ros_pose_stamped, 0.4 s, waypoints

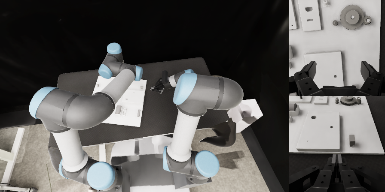R 543 -67 72, 16 76 -63, 98 -21 0, 1. L 591 147 136, -1 0 -100, 95 -31 -1, 72. Camera -118 43 1085, 51 -3 -86, -10 -99 -2
right_pose: {position: {x: 0.5430, y: -0.0669, z: 0.0716}, orientation: {x: -0.701, y: -0.570, z: -0.333, w: 0.269}}
right_gripper: {position: 0.0011}
left_pose: {position: {x: 0.5912, y: 0.1474, z: 0.1364}, orientation: {x: -0.809, y: -0.588, z: 0.005, w: 0.004}}
left_gripper: {position: 0.0723}

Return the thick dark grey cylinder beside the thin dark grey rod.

right_pose: {position: {x: 0.5168, y: -0.0826, z: 0.0734}, orientation: {x: -0.702, y: -0.565, z: -0.338, w: 0.272}}
right_gripper: {position: 0.0000}
left_pose: {position: {x: 0.5912, y: 0.1473, z: 0.1364}, orientation: {x: -0.809, y: -0.588, z: 0.005, w: 0.004}}
left_gripper: {position: 0.0724}
